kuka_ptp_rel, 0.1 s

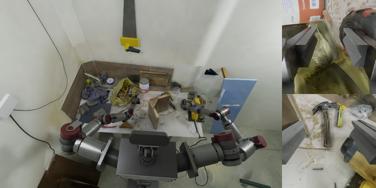R joints 115 -34 -106 -97 67 52 -4, 501 -334 224, 62 44 -65, 57 -82 0, 59. L joints 30 98 55 -24 -28 30 -37, 641 119 62, 81 -9 -58, -57 10 -82, 36. Camera -183 17 1441, 53 4 -85, 6 -100 -1

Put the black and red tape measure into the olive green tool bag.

R: GRIP(60.3)
L: PTP_REL {A1 0.32, A2 0.42, A3 0.60, A4 1.20, A5 -1.31, A6 -0.82, A7 0.72}
L: GRIP(39.4)
